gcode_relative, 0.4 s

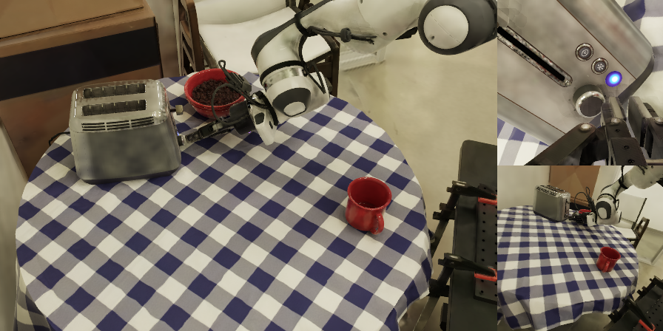R 818 -92 37, 85 37 -38, 4 -76 -65, 12. Camera 406 779 933, 20 -66 -72, -96 -30 0

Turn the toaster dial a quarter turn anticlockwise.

G91 G1 X5.2 Y12.7 Z2.1 A-0.1 B-3.7 C1.8 S65.5
